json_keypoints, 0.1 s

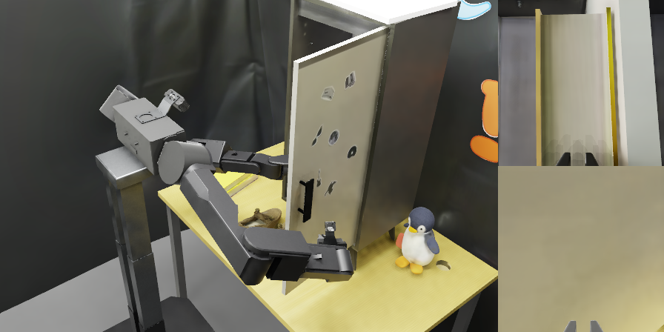R 292 -474 361, 49 85 -20, 86 -50 0, 7. L 547 -192 359, 87 -50 -5, -4 3 -100, 7. Camera -552 -1254 1394, 49 66 -56, 80 -59 0
{"right": {"points": [233.0, -575.5, 384.9, 280.8, -467.3, 360.7, 303.8, -480.8, 360.6]}, "left": {"points": [443.3, -131.9, 365.0, 546.7, -191.1, 345.3, 547.7, -192.1, 372.6]}}

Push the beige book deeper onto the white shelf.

{"right": {"points": [232.8, -575.5, 384.8, 281.1, -467.6, 360.8, 303.3, -480.6, 360.7]}, "left": {"points": [419.8, -126.0, 368.4, 524.0, -183.7, 348.3, 525.2, -184.5, 375.3]}}
